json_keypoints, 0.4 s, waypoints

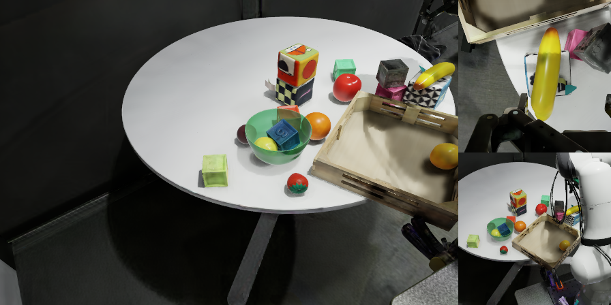R 570 -231 174, -5 13 -99, 97 24 -2, 88. Camera 137 531 561, 65 -26 -71, -44 -90 -8
{"arm": {"points": [576.1, -246.1, 293.3, 517.9, -243.8, 175.2, 622.9, -217.6, 173.6]}}

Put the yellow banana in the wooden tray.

{"arm": {"points": [555.7, -265.2, 292.2, 498.5, -251.8, 174.4, 605.6, -236.3, 173.8]}}
